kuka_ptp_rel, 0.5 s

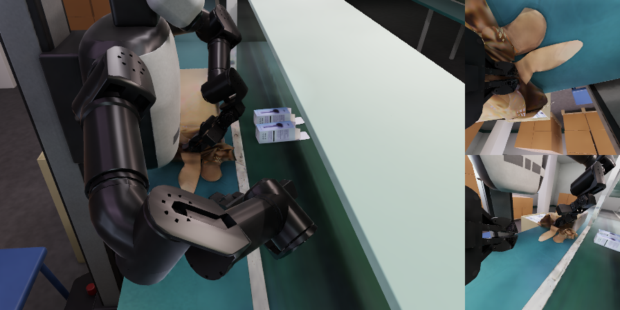R joints -55 -72 78 -117 -92 58 38, 175 -121 170, -42 78 -47, 39 -31 -87, 3. L joints -81 55 -126 -135 8 60 -77, 103 273 72, -62 24 -75, -69 28 66, 1. Camera 181 -809 818, 6 81 -58, 100 -7 0

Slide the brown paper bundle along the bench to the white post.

L: PTP_REL {A1 -0.38, A2 0.66, A3 -0.62, A4 -0.18, A5 -0.72, A6 -0.03, A7 -0.28}
L: GRIP(3.7)
